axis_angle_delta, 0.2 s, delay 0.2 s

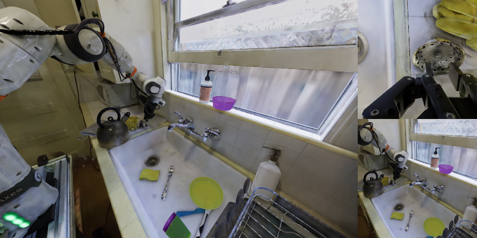R 564 323 71, -38 21 -90, 4 98 21, 30. Camera 239 -460 499, 58 67 -46, 76 -65 1

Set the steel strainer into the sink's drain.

position: -0.8 0.8 -2.3; rotation: 0.17 -0.55 -0.82 2.0
